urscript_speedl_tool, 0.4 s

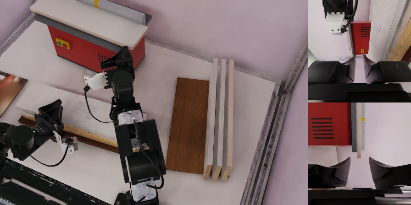R -100 831 772, -27 1 96, -1 -100 1, 58. L -299 891 613, 61 11 78, -4 99 -10, 21. Camera 1073, 0 82 58, 100 0 0

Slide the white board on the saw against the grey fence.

speedl(in_tool([-0.114, -0.004, 0.004, 0.00, 0.14, 0.01]), a=5) # right
rq_move(73) # right
speedl(in_tool([-0.120, -0.068, 0.056, 0.06, 0.22, 0.03]), a=5) # left
rq_move(172) # left
